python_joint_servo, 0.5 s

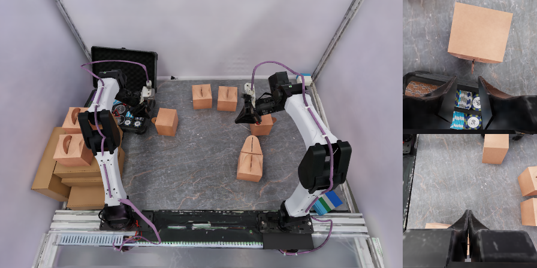R joints 8 100 91 -64 -62 -69, 333 -119 231, 0 90 -44, 100 -2 -4, 0. L joints 6 135 123 -81 45 94, 456 261 104, 3 -70 -71, -100 -6 1, 35. Camera -139 -8 952, 50 3 -87, 2 -100 -2
right.servo_j([0.137, 1.739, 1.580, -1.112, -1.083, -1.202])
right.gripper.move(0.000)
left.servo_j([0.104, 2.353, 2.142, -1.413, 0.778, 1.643])
left.gripper.move(0.035)

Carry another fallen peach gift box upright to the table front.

left.servo_j([0.069, 2.461, 2.132, -1.440, 0.760, 1.850])
left.gripper.move(0.026)
